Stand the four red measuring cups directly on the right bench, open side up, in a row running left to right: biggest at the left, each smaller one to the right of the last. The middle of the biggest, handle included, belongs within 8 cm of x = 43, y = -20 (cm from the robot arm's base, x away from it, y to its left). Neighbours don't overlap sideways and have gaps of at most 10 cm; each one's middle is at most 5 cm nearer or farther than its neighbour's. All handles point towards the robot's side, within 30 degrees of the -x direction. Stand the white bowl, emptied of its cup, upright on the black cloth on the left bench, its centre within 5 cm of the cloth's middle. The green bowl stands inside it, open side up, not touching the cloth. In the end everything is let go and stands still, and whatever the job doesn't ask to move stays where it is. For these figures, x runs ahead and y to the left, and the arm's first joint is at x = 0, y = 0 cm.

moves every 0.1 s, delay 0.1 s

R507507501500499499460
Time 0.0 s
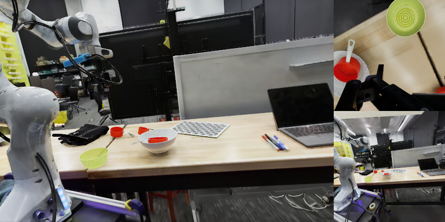C514 R422533471502599487416509554088e381440369

R513514502499498497460
R523523503498496494460
R531529503498494491460
R535533504497493490463
R535534504497492489473
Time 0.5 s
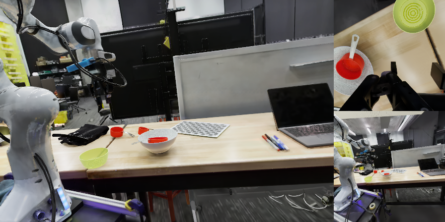C514 R428539472507599485415514551050e383439373

R535534504497491489482
R535533505498491488493
R534533505498491488500
R534532505498491488500
R524523503499494491500
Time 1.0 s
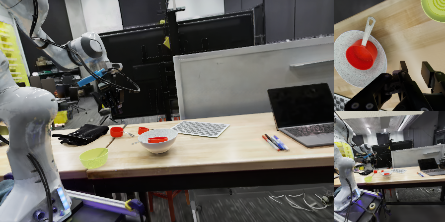C514 R440551474522596483413527542028e386437382

R522521503499496492500
R521519504500496492500
R521518504500496492500
R515514503500498494500
R513512502500498495500
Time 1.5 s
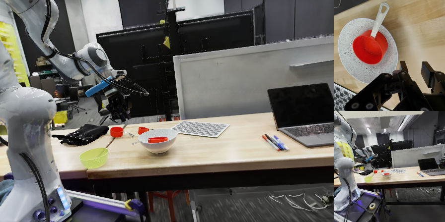C514 R448559474532593483413536535028e389436389

R512510503501499495500
R512509503501499495500
R511509502501499496500
R510509502501499496500
R509509502501499496500
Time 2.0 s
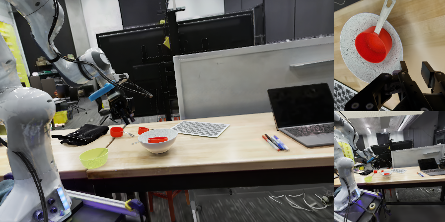C514 R451562475535592483414539533028e391436393

R509508502501499496500
R508507501501499497500
R506505501
R504503501
R503501501
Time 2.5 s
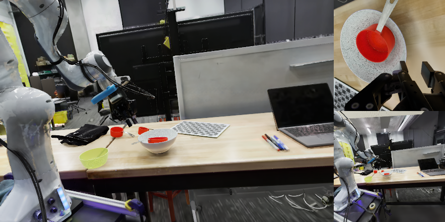C514 R453565475537591484414541532028e392436395

R503500501
R503500501
R502500500
hold
hold
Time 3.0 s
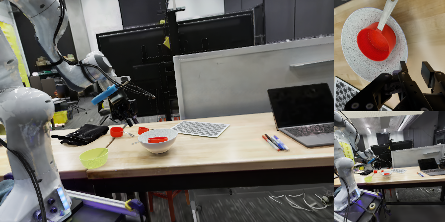C514 R454565476539591484415542532028e392436396

hold
hold
hold
R506511497
R511522495
R515534493
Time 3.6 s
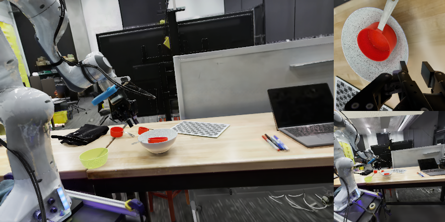C514 R455566475540591485415542532028e393436396

R517542493
R516540495
R514536497
R512527499
R511519501
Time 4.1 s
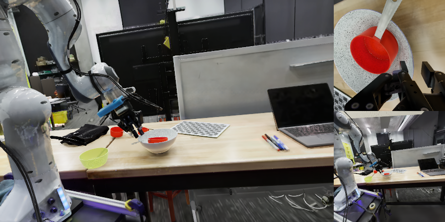C514 R459579472539591485415542532028e400437404

R510512503
R510508504
R510505505500501500471
R509503505500501500471
R508502505500501500475
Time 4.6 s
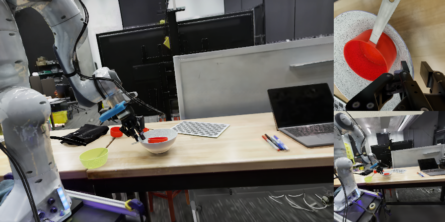C514 R460583471539591485415542532020e403438407

R508501504500500500485
R507501504500500500495
R503504502
R502504501
R502503501
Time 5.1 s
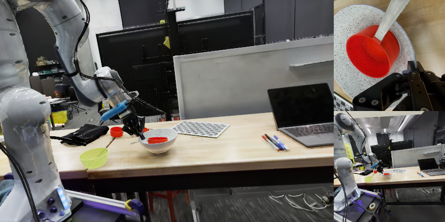C514 R462582472539591485415542532004e404438407

R501503500
R500503499
R499503499
R499503499
R499492499
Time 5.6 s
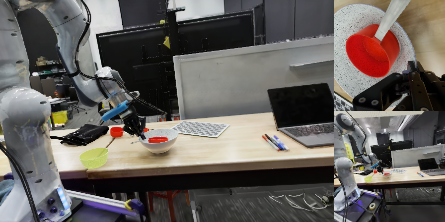C514 R463583472539591485415542532004e404438408

R499482499
R499469498
R499457498
R498446498
R498438498
R497446497499499497496
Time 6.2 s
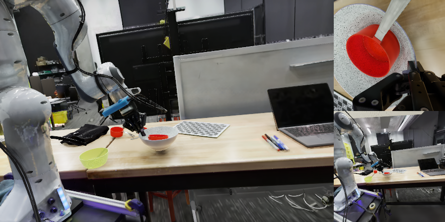C514 R463577473536592485414539533004e402438405

R497458496500499497496
R496470495
R495479494
R495482493
R494483493
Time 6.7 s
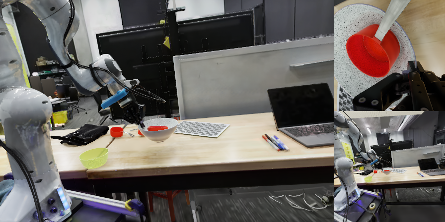C514 R464570474538591485415541533004e397436400

R495483495
R497484497
R499487498
R500491499
R500496500
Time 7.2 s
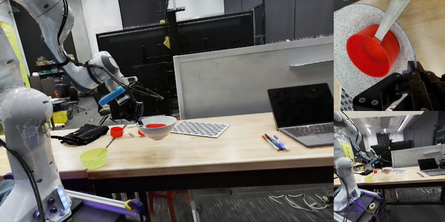C514 R462566472539591485415542532004e394436396

hold
R500503502
R501503502
R501503502
R502503502
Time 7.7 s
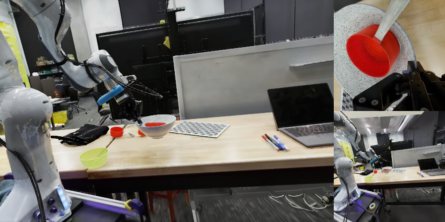C514 R462565471539591485415542532004e393436395

R502503502
R502502502
R502502502
R502501503
R502500503
R502499504
R502499503
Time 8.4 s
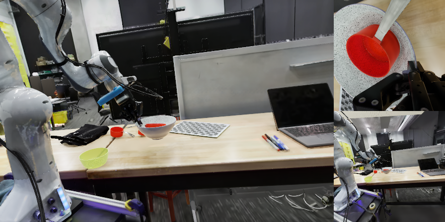C514 R462566471539591485415542532004e393436395

R501499503
R501500501
hold
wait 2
R491500505
R482500511
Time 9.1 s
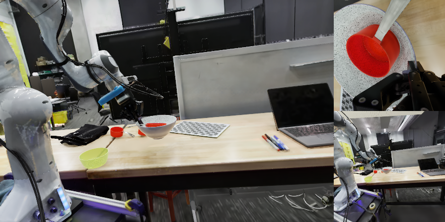C514 R462565472539591485415542532004e393436396

R470500517500498500496
R462499521499497500496
R458498522499495500496
R457498521498495500496
R458497520498495500496
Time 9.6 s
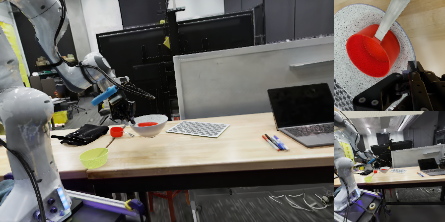C514 R451566479539591488414541530004e392436397

R459497519498495500496
R460498520498495499496
R460498520498495499496
R460498520498495500496
R459498520498496500496
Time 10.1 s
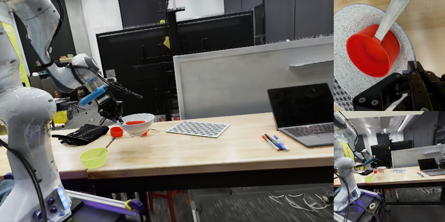C514 R436565488541591491412541523004e391436398

R460498520497496500496
R460498520497495499496
R460498520497495499496
R460499520498495499496
R460499520498496499496
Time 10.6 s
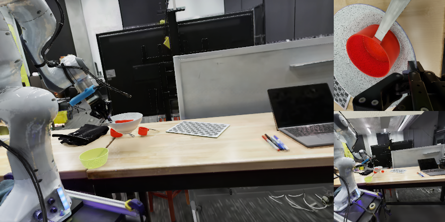C514 R420565497541591494410541516004e390437403

R460499520498496499496
R460499520497495499496
R461498520497495499496
R461498520497495499496
R462499521498495499496
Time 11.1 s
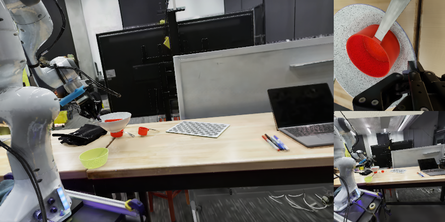C514 R404565506541591497409541509004e390438409

R462499521498495498496
R463499521498495498496
R464499522498495497496
R465499523498494497496
R465499524498494496496
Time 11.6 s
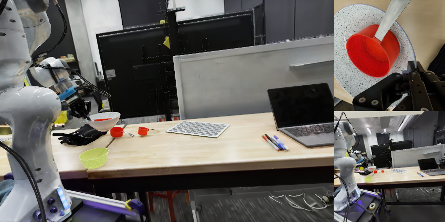C514 R388564514539592500408539503004e391440416

R465499524498494496496
R465499525498494496496
R465500525499494496496
R465500525499494496496
R465500525499494496496
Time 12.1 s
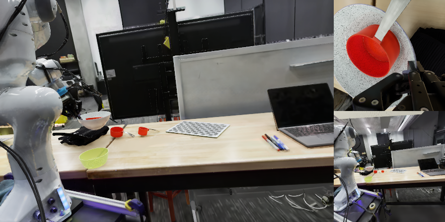C514 R373564523539592503408539496004e391443425

R465500525499494496496
R465500525499494496496
R465502526499495496496
R465503526499495495496
R476504519499496495496
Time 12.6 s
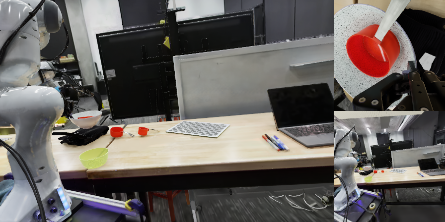C514 R358563531539592506409539489004e389449435

R480509517499497495496
R484513515499498496496
R485514514499498495496
R491510510500499495496
R497512507500499495496
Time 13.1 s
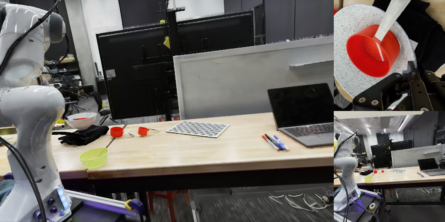C514 R348567537538592506409539486004e386454443

R502512504500499495496
R505512502500499495496
R506512502500499495496
R505511502501499495496
R505511503501499495496
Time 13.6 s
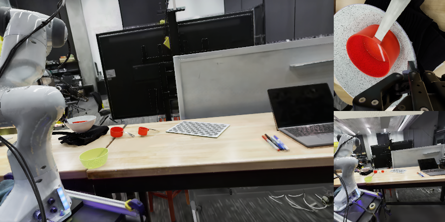C514 R347571538538592505409538486004e386457446

R504511503501499495496
R504511503502498495496
R504509503501498495520
R504508502501498496520
R504507502501498496518
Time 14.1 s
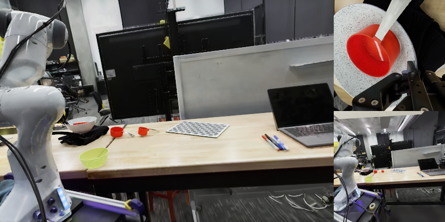C514 R347573538539592505409540486010e385459447

R504508500501499496508
R503508499500499496500
R503509499500499497500
R502508499500499497500
R502506499
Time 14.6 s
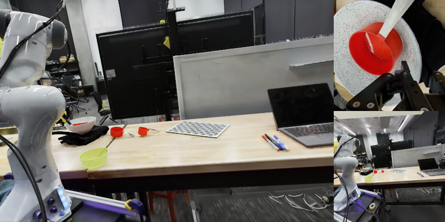C514 R347574539541591506410541486024e385459448

R501503499
hold
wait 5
R497490499
R493481498
R489470497
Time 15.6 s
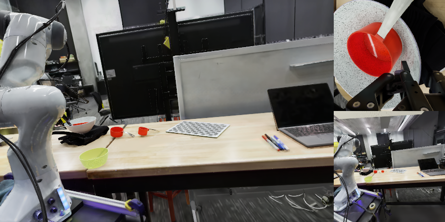C514 R348575539542590506411543486024e384459448

R486461494
R493463494496500503500
R502469495492501507500
R512478497487502512500
R517485500483503516500
